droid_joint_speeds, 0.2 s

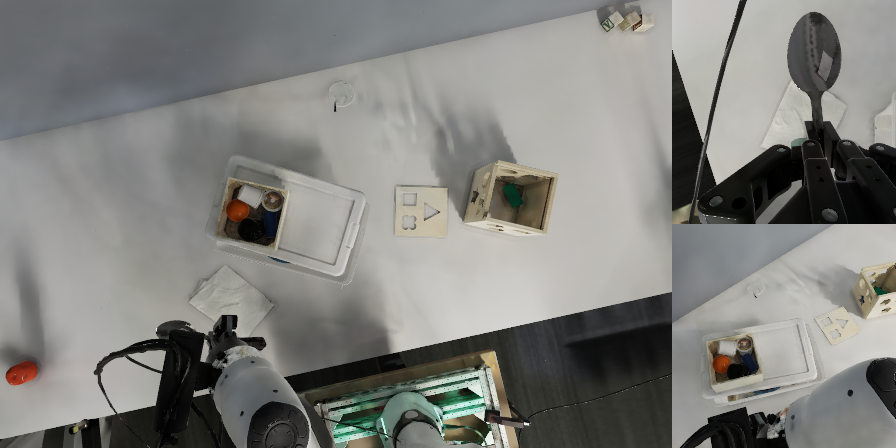R joints 23 -25 14 -141 33 139 127, 384 353 263, 17 47 -87, 94 -35 0, 10. Camera 519 84 963, 4 0 -100, -21 -98 -1

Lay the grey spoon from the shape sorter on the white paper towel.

[0.05, 0.25, 0.04, -0.15, 0.17, 0.39, -0.19, 1.00]
